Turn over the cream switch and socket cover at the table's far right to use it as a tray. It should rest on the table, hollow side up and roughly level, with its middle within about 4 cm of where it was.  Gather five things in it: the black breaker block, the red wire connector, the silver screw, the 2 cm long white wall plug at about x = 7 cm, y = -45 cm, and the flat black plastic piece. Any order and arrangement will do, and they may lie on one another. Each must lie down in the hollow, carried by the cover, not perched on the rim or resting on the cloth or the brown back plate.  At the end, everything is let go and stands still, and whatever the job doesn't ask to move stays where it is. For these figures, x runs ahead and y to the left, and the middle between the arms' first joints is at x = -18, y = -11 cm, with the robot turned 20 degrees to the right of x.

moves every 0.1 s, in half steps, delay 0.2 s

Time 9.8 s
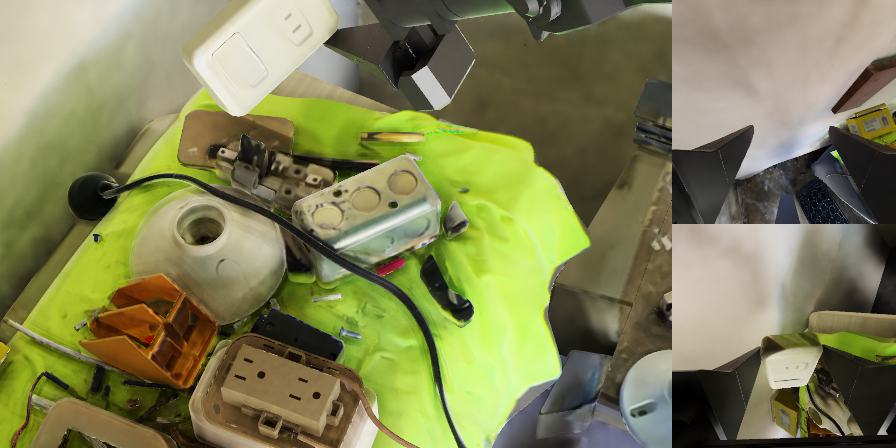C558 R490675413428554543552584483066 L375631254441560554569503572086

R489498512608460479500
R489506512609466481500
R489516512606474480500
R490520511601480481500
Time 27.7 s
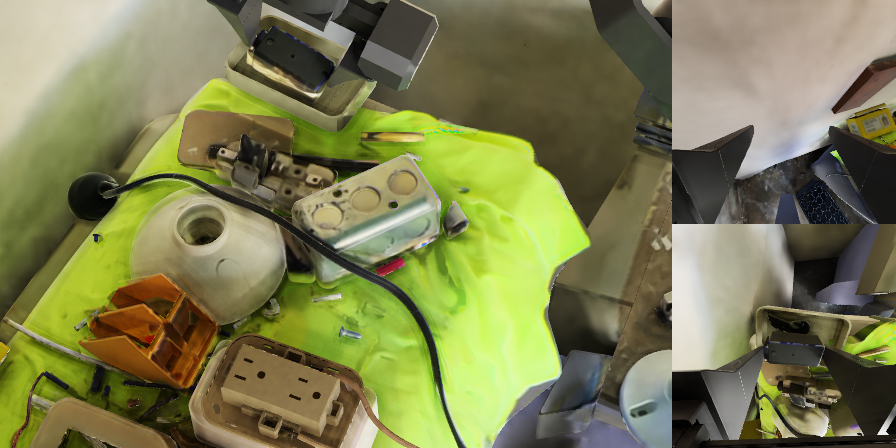C558 R488693413479597514588526459063 L375631254441560554569503572086

hold
R500500500500500500495
R500500500500500500505
hold
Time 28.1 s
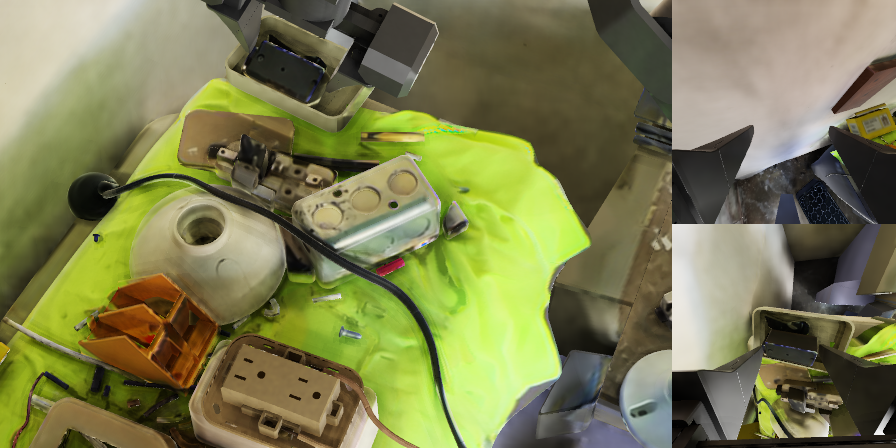C558 R488694413479597514588526459068 L375631254441560554569503572086

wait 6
R500476500
R502452499
R513452464507472500495
R523466428514442500495
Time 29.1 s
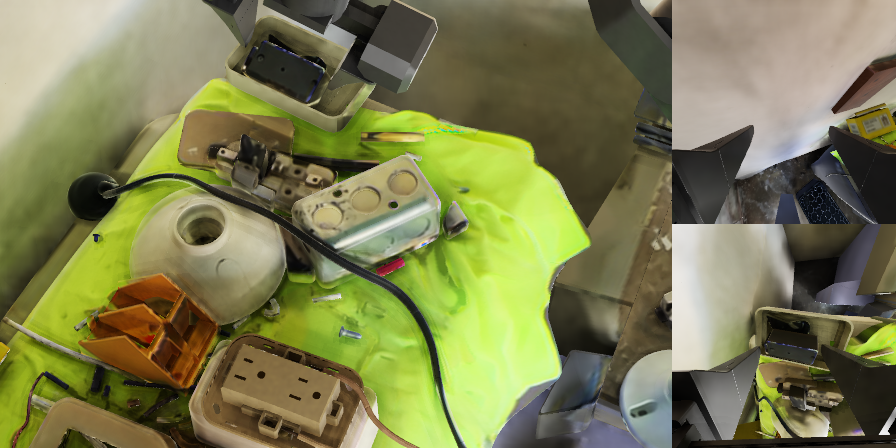C558 R488692413479597514588526459071 L375631254441560554569503572086

R533480399522418501490
R536484385524408501490
R539484378527404502490
R540484380529404501490
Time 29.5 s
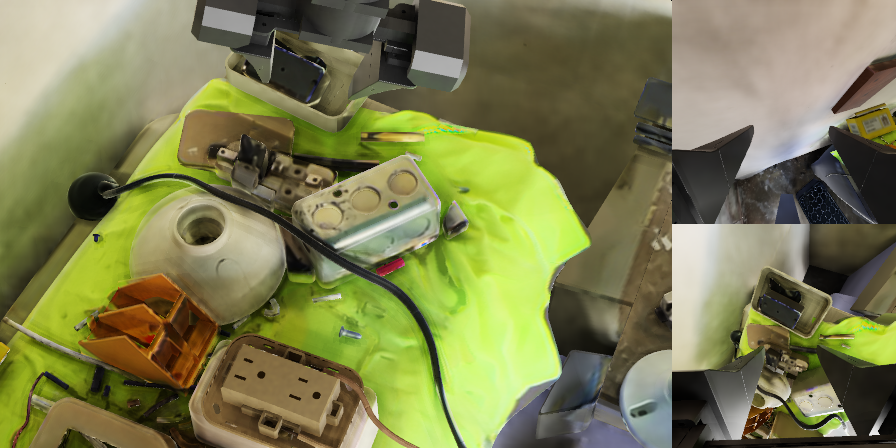C558 R492684399472595514596528501055 L375631254441560554569503572086

R541496382532404501490
R540510383534406502492
R534526396533416503490
R529534411530426502490
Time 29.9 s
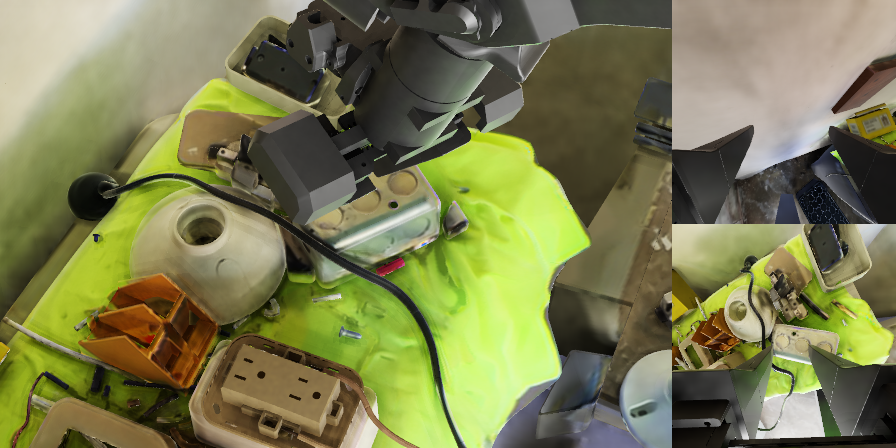C558 R497681375463592509572522566038 L375631254441560554569503572086

R521530439523448502493
R514520458515466502490
R507508481507484500500
R503502493
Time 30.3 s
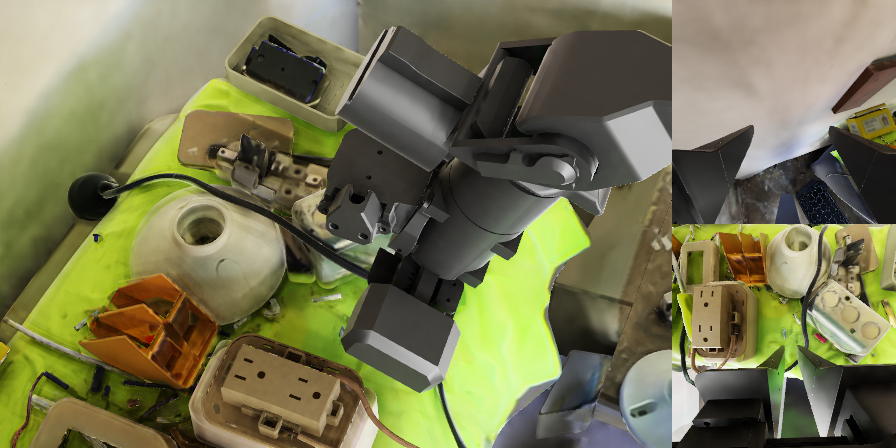C558 R501686358457590506533509594015 L375631254441560554569503572086

hold
hold
hold
hold
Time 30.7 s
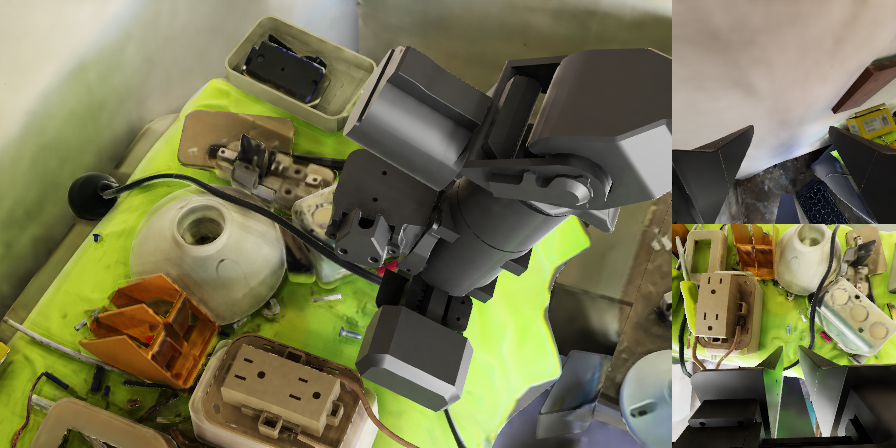C558 R501686356457590506529508595017 L375631254441560554569503572086

R490516504502498503500
R482534505505496504500
R479548504
R479550504
R482540505
R488530503
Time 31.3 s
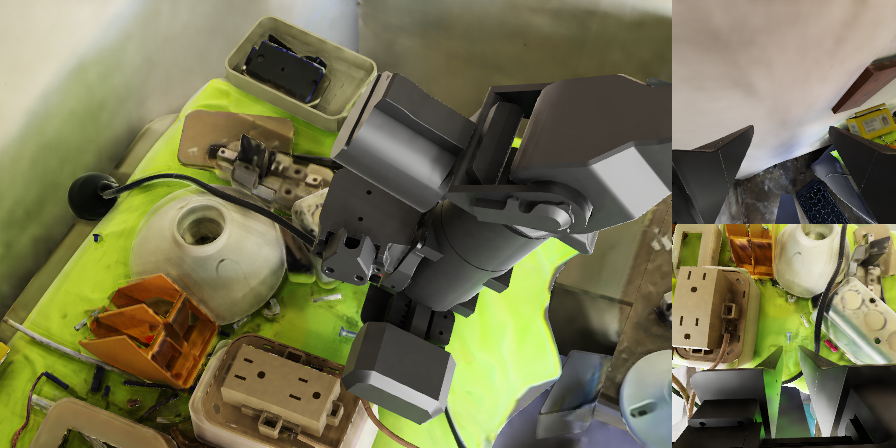C558 R498693357455589507527506596017 L375631254441560554569503572086

R492518503
R496512500
R500506500500500500495
R500502500500500500495
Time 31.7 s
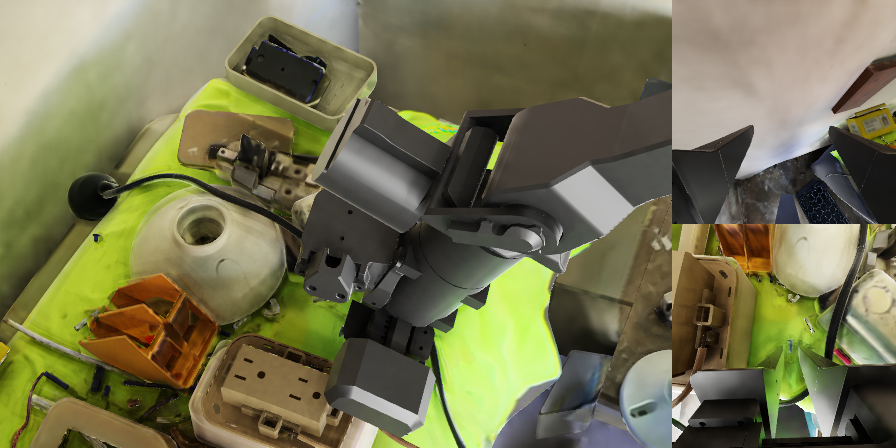C558 R495698357455589507527506596017 L375631254441560554569503572086

R500502500500500500494
R499500498500500500495
R501502497499500498495
R499500498500500500496
